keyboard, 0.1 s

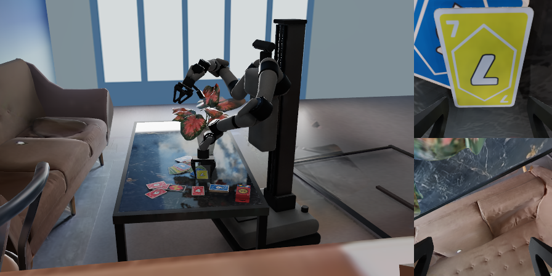R -151 497 1919, -52 84 -18, -20 -32 -93, 89. L -19 804 1675, -1 99 -12, 100 2 7, 71. Camera 820, 0 34 94, 100 0 0

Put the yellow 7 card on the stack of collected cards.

-
